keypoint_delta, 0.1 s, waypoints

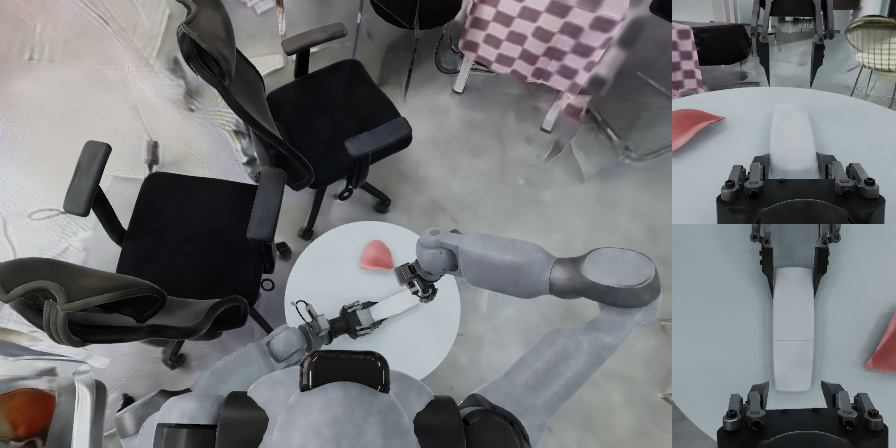R 226 1216 382, -1 100 2, -43 -2 90, 56. L 131 1268 338, 85 36 39, 42 -1 -91, 49. Camera 1279, 0 90 43, 100 0 0

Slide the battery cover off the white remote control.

R501510503499499502505501494 L500506502494501514506499486
